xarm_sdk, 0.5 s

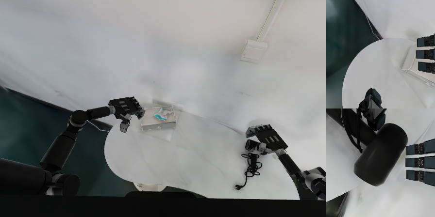R 506 -575 54, -1 0 -100, -90 43 1, 83, tips -113 -51 140, -136 -145 138, -112 -166 138, -86 -184 131. L 560 209 188, -16 40 -90, 97 -13 -23, 114, tips -111 42 144, -160 173 125, -135 195 128, -108 214 120. Base. Camera 42 0 955, 64 0 -77, 1 -100 2
right.set_servo_cartesian([506.2, -574.6, 53.6, 179.5, -0.1, -115.7])
right.set_gripper_position(620)
right.move_thumb(-113.4, -51.0, 139.5)
right.move_index(-135.9, -144.8, 138.1)
right.move_middle(-112.1, -166.4, 138.1)
right.move_ring(-86.2, -184.2, 130.7)
left.set_servo_cartesian([559.9, 209.2, 187.6, -166.0, -21.7, 76.9])
left.set_gripper_position(850)
left.move_thumb(-111.1, 41.6, 144.1)
left.move_index(-160.4, 173.0, 125.3)
left.move_middle(-134.8, 195.0, 128.2)
left.move_ring(-108.2, 213.9, 120.5)
base.move(0.0, 0.0, 0.0)

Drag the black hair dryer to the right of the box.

right.set_servo_cartesian([507.2, -574.5, 46.8, 179.5, 0.1, -115.7])
right.set_gripper_position(616)
right.move_thumb(-114.0, -50.4, 139.7)
right.move_index(-135.5, -144.3, 138.2)
right.move_middle(-111.6, -165.9, 138.2)
right.move_ring(-85.7, -183.5, 130.9)
left.set_servo_cartesian([560.0, 211.0, 184.8, -166.1, -21.9, 77.1])
left.set_gripper_position(847)
left.move_thumb(-110.8, 42.2, 143.9)
left.move_index(-160.4, 172.9, 125.0)
left.move_middle(-134.1, 194.1, 128.8)
left.move_ring(-107.5, 213.0, 120.9)
